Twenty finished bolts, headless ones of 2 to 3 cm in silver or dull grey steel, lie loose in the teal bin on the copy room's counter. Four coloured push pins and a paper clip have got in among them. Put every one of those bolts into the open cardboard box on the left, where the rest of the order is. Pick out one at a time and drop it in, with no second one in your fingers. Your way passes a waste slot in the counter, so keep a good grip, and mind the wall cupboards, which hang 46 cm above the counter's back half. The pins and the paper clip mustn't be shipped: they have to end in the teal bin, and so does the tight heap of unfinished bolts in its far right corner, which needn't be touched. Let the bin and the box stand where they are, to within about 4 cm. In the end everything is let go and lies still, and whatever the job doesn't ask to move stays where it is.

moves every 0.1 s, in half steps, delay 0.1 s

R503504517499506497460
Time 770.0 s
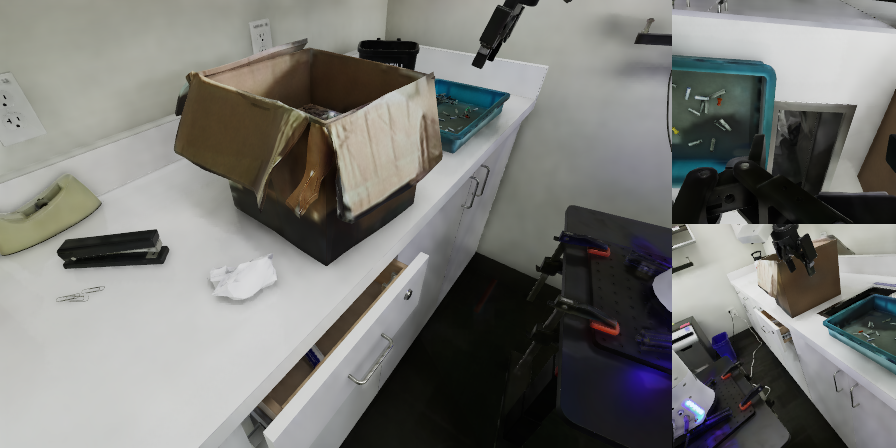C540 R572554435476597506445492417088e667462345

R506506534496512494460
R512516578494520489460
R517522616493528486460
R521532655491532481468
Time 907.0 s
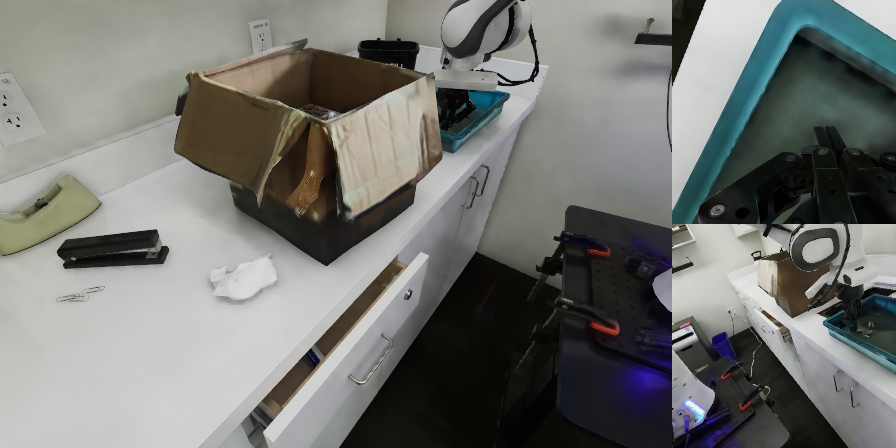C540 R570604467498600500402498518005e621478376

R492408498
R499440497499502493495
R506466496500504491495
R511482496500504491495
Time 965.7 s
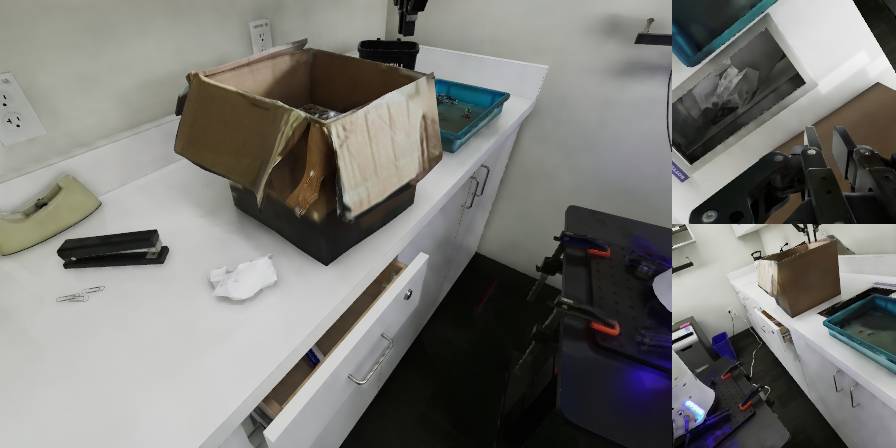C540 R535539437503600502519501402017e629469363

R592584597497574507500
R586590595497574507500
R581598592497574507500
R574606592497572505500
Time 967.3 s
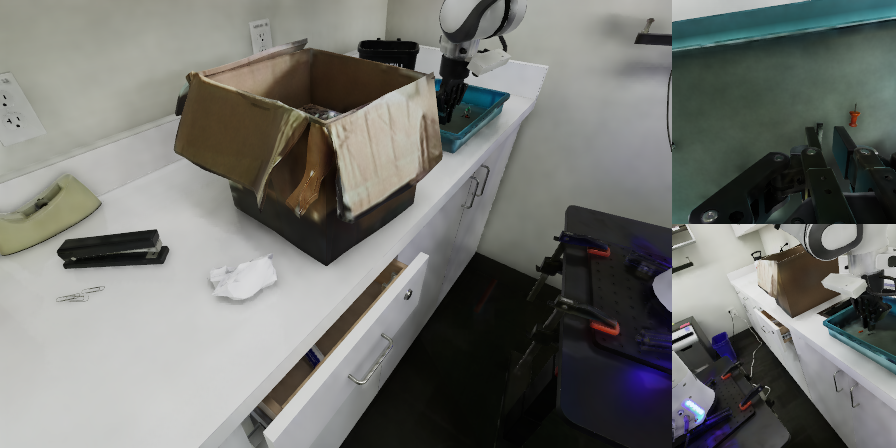C540 R574602479502600500426501433017e622482383

R486506511
R486502511
R486502511
R486502511
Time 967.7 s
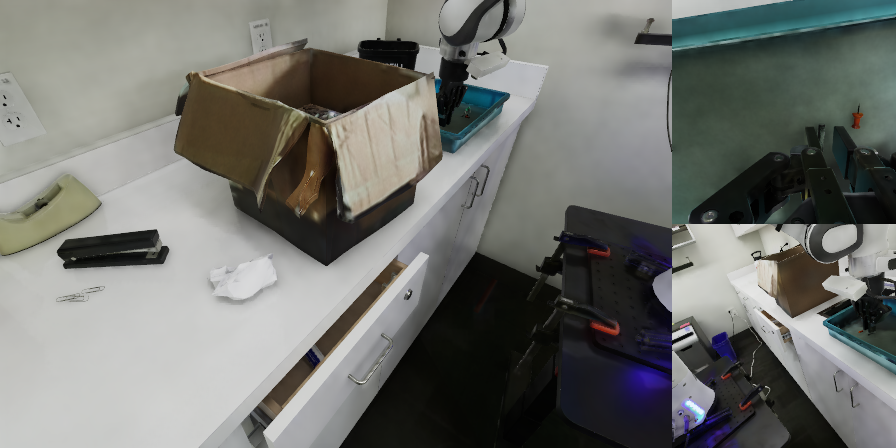C540 R574603479502600500426501433017e621482384

R488502512
R491504511
R493504510
R497504507
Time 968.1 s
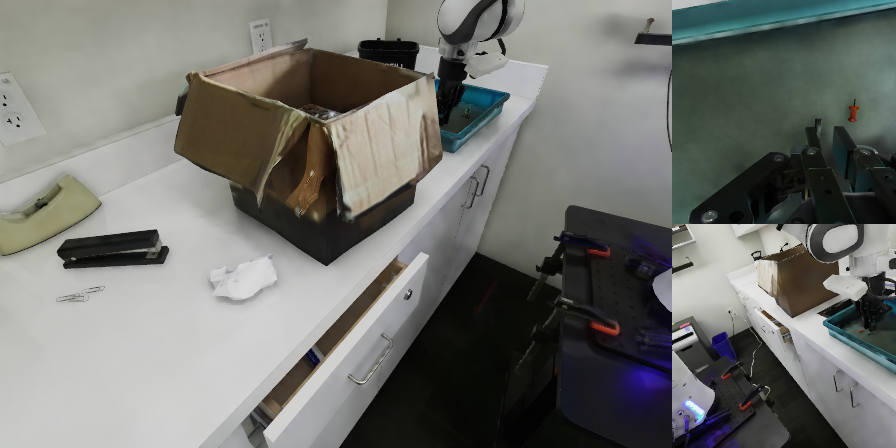C540 R573603480500600500425500434017e621483384

R500502504
hold
hold
R503498497
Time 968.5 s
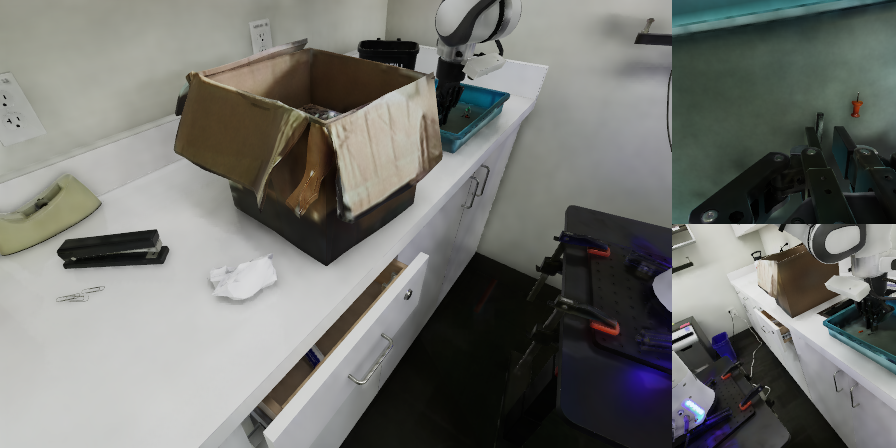C540 R572604481500600500425500433017e620484385

R503498497
R502498496
R502498496
R502498496
R502498496
R502498496
R501508498
R498518499
R497522501
R499526502
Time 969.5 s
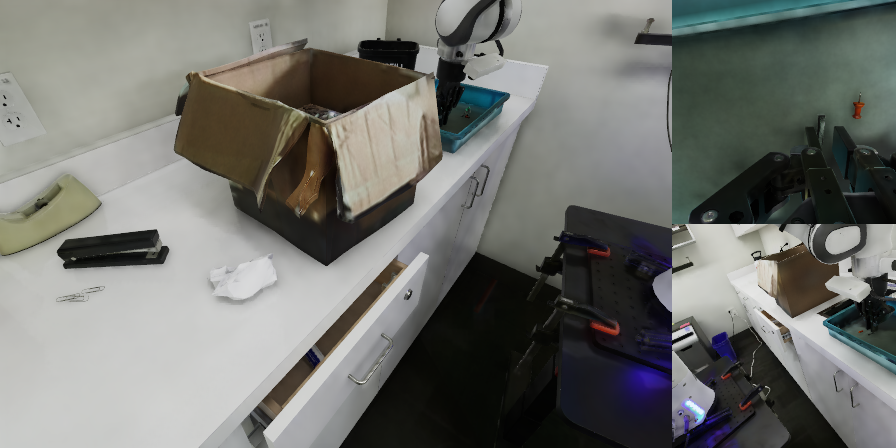C540 R572604481500600500425500433017e620484385

R498524504
R496520505
R494516508
R494514508
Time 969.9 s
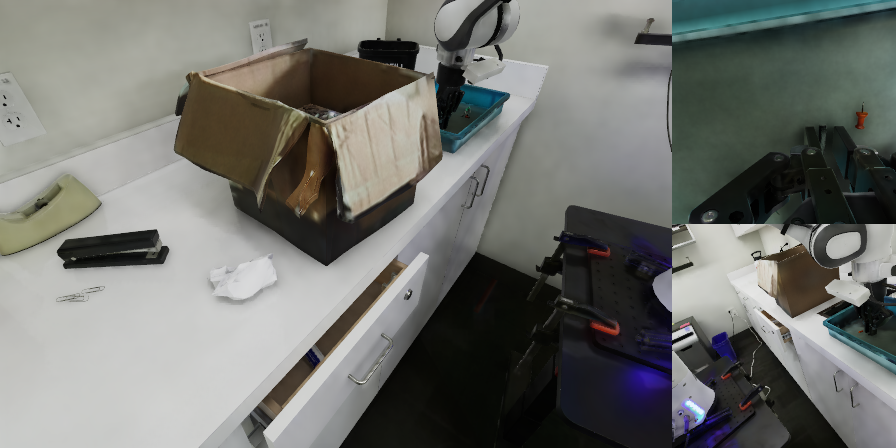C540 R573607480501600498425499433017e620485386

R493514510504500502483
R493514510504500502483
R493514510504500502485
R493512510504500502495
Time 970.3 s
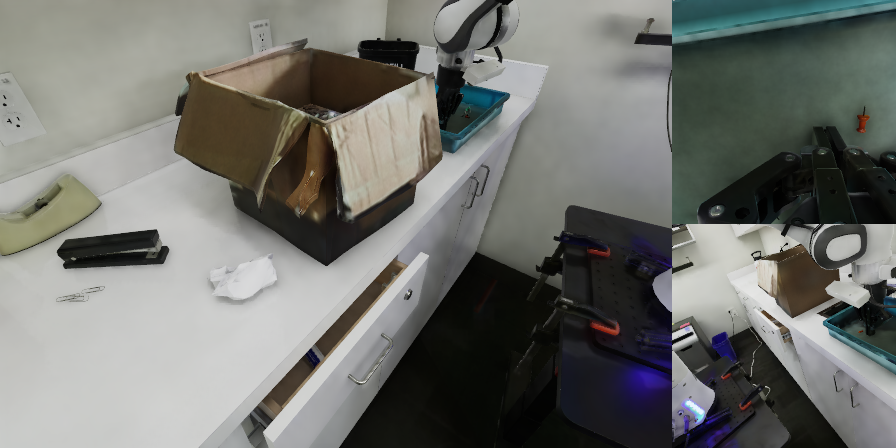C540 R573608480501600498425499433005e619485386

R493494510504500502495
R491478509504500502495
R486438502
R483402490
R473364468
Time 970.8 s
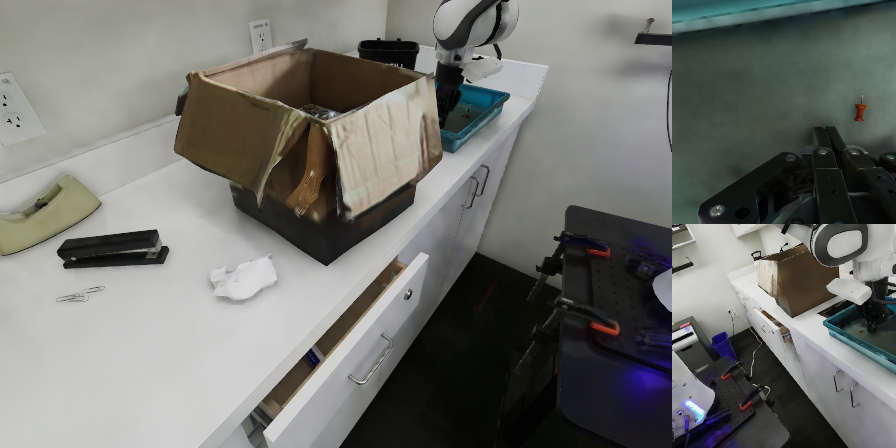C540 R572605481500600499426499433005e620484385

R466336449
R458330430
R454334417504504495495
R450348409504506495495
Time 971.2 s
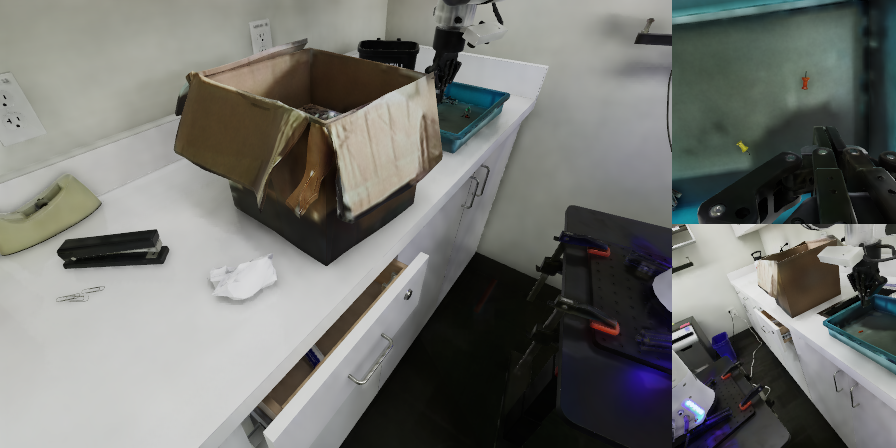C540 R564583475498600498427497432005e624478378

R445360404503506493495
R440370402503506493495
R433378401505506494495
R426388398505506494495
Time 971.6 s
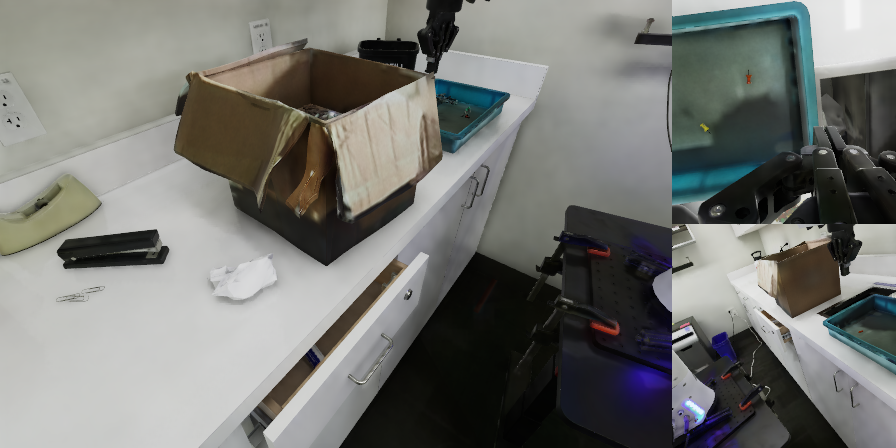C540 R554561460498600497427496432005e629471369

R423396394505506494495
R418406392507506494495
R414414390507508494495
R409428387507508494495
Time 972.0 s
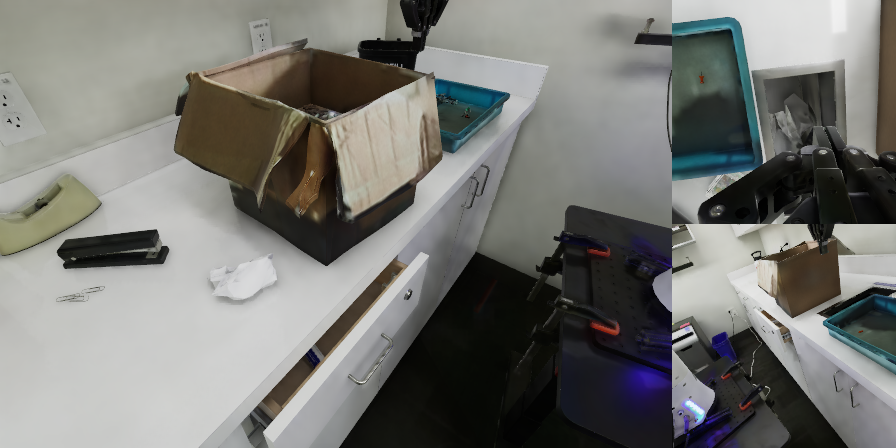C540 R540545442498600497428496431005e630469363

R405438386507508494495
R401456386507508494495
R396470386507508494495
R394494391509508495495
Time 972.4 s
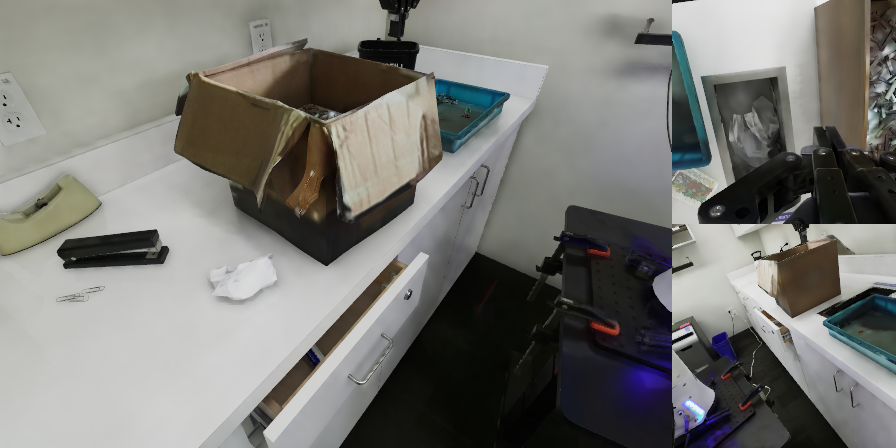C540 R525535422498600496428495431005e627469359

R389514396510508493495
R401532415510508493495
R413542431508508493495
R435540459509508495495
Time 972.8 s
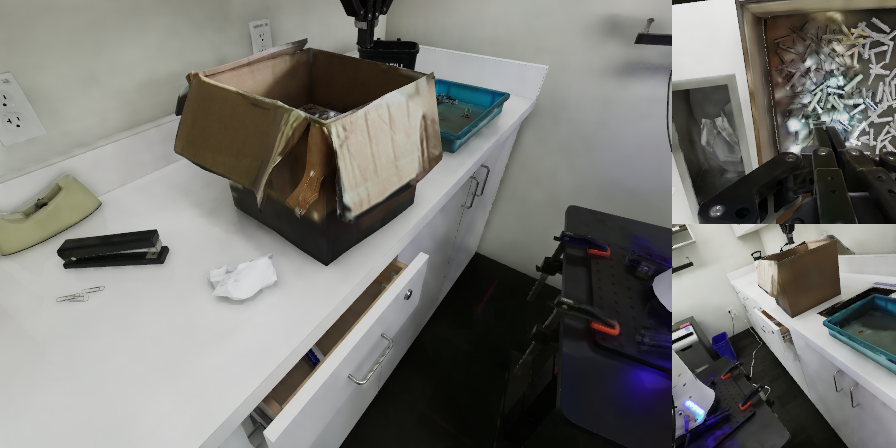C540 R509536403498600496428496431005e621471357

R452532480508508497495
R470518499510508498496
R481508509509508500496
R487502514509508500495
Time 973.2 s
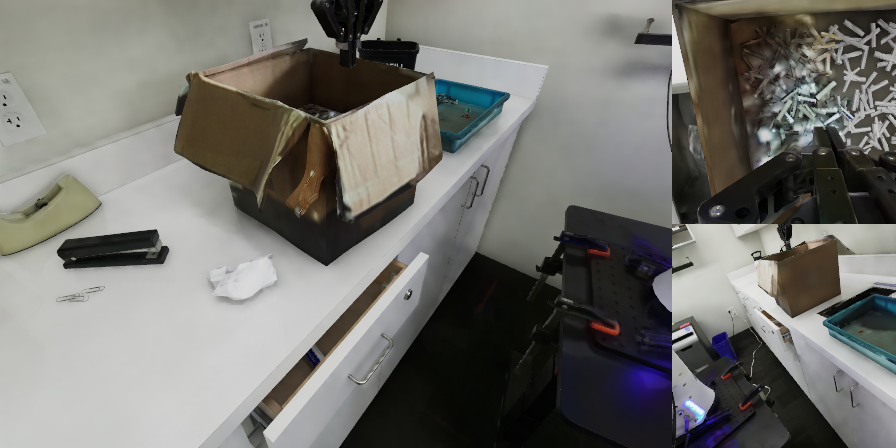C540 R503541397500600496428497431005e616474356

R490500513509508500495
R490502513509508500496
R491504511509508500495
R491504509506506501496
